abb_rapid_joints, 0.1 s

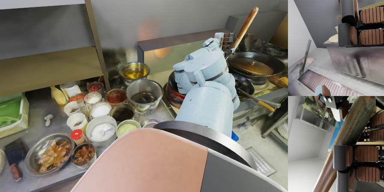R joints 144 -39 13 -63 -34 20 -137, -94 -1058 482, -98 14 11, 12 98 -14, 26, tips -73 -80 102, -77 -118 114, -53 -127 111, -14 -79 56, 6 -92 54. L joints -81 -74 -125 78 -78 -106 -2, 372 369 152, 82 35 -46, 34 -93 -9, 147, tips -81 47 121, -118 210 87, -92 222 82, -12 82 61, 8 92 52. Torso joints 326. Base. Head -62 43. Camera 26 -53 855, 34 -64 -69, -88 -47 0
T_ROB_R: MoveAbsJ [144.3,-39.2,13.2,-62.6,-34.1,20.5,-137.1], vmax, fine, tool0;
T_ROB_R: g_MoveTo 25.7;
T_ROB_R: Set_thumb [-73.4,-80.2,101.5];
T_ROB_R: Set_index [-77.1,-118.0,114.1];
T_ROB_R: Set_middle [-53.4,-126.6,111.1];
T_ROB_R: Set_ring [-14.0,-79.0,55.8];
T_ROB_R: Set_little [5.6,-92.1,54.0];
T_ROB_L: MoveAbsJ [-81.5,-74.2,-125.1,78.2,-77.6,-106.4,-2.5], vmax, fine, tool0;
T_ROB_L: g_MoveTo 146.7;
T_ROB_L: Set_thumb [-80.8,47.0,120.7];
T_ROB_L: Set_index [-118.0,210.2,86.7];
T_ROB_L: Set_middle [-92.4,222.4,82.1];
T_ROB_L: Set_ring [-12.1,82.4,60.8];
T_ROB_L: Set_little [8.3,91.5,52.5];
Set_torso [326.1];
Set_base [0.0,0.0,0.0];
Set_head [-61.9,43.1];

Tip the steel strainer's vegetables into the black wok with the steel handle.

T_ROB_R: MoveAbsJ [138.1,-45.0,16.9,-75.7,-17.7,31.5,-139.8], vmax, fine, tool0;
T_ROB_R: g_MoveTo 0.0;
T_ROB_R: Set_thumb [-73.4,-79.6,102.1];
T_ROB_R: Set_index [-76.9,-117.5,113.9];
T_ROB_R: Set_middle [-53.2,-126.3,111.0];
T_ROB_R: Set_ring [-14.0,-79.0,55.7];
T_ROB_R: Set_little [5.6,-92.0,53.7];
T_ROB_L: Set_ring [-12.1,82.5,61.0];
T_ROB_L: Set_little [8.3,91.7,52.8];
Set_head [-61.8,43.1];
